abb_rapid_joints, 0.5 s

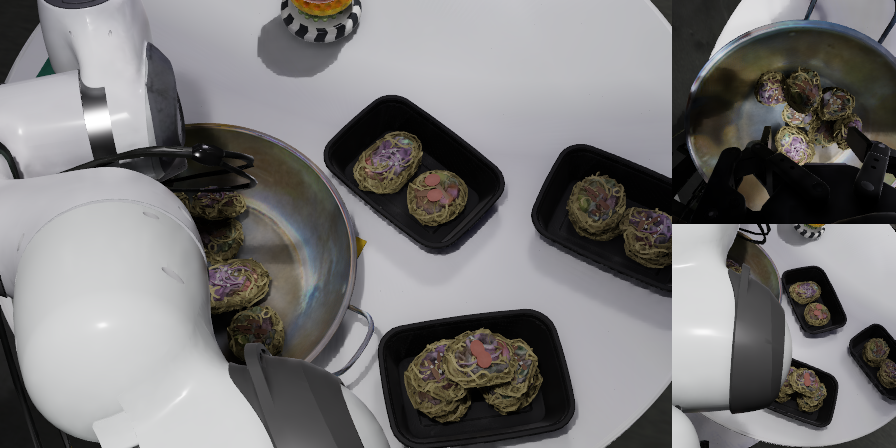R joints 2 45 -17 -82 16 120 121, 695 -125 118, -7 4 -100, 65 -76 -8, 88. Camera 141 -13 1105, 40 -25 -88, -53 -85 0
MoveAbsJ [2.2,45.4,-17.0,-81.6,15.9,120.1,121.4], vmax, fine, tool0;
g_MoveTo 88.0;

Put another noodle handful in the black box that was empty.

MoveAbsJ [0.5,54.1,-14.1,-72.0,17.0,118.8,118.7], vmax, fine, tool0;
